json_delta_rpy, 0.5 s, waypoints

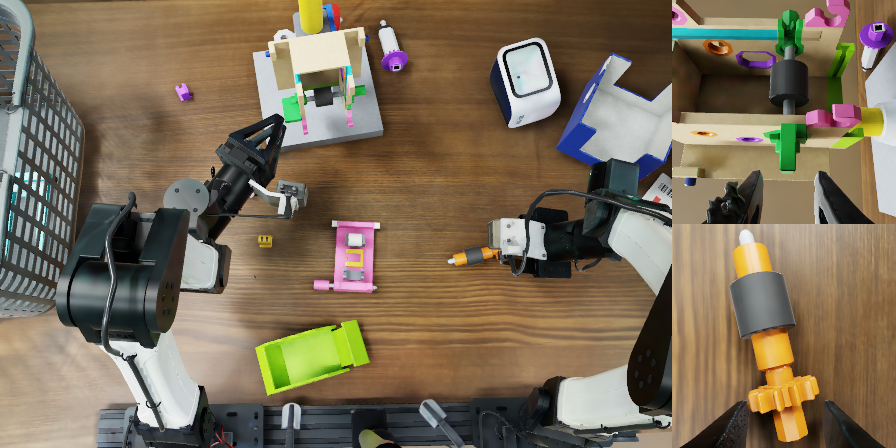R 262 -239 24, 14 46 -88, 99 -3 14, 39. L 422 123 149, 80 -59 4, 3 -2 -100, 26. Camera 44 41 903, 29 0 -96, -2 -100 0

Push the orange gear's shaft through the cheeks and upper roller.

{"right": {"position": {"x": -0.2, "y": 0.1, "z": -0.5}, "rotation": {"roll": 0.0, "pitch": -0.1, "yaw": 0.2}, "grip": 0.00}, "left": {"position": {"x": 0.0, "y": -0.1, "z": -0.3}, "rotation": {"roll": 0.1, "pitch": 0.0, "yaw": 0.0}, "grip": 0.26}}
